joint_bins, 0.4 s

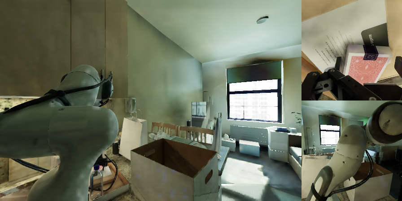R joints 50 50 9 -114 35 188 -28, 382 520 43, 18 32 -93, -75 66 8, 85. Camera -105 -336 541, 80 59 1, 59 -80 -1

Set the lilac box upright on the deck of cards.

120 106 132 111 129 122 127 246
